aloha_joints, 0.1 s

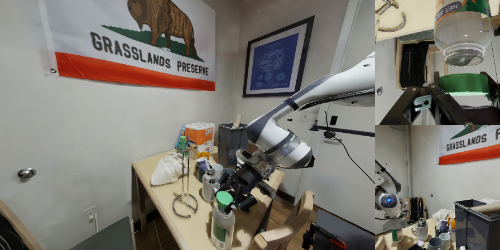R joints 9 -4 13 -150 99 143 -136, 436 272 176, 27 74 -61, -94 34 -1, 58. Camera 259 574 533, 77 -60 -21, -62 -79 1
[0.165, -0.075, 0.221, -2.618, 1.732, 2.497, -2.382, 0.66]

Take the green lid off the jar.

[0.166, -0.095, 0.220, -2.631, 1.724, 2.492, -2.365, 0.52]
